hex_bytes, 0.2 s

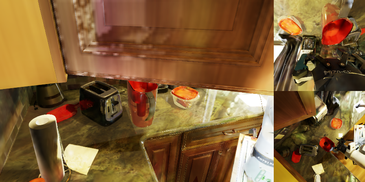R 92 340 868, -24 75 62, -94 -2 -34, 89. Camera 678, 0 48 88, 100 0 0

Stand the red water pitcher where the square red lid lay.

7FC8058127F67F980E00E
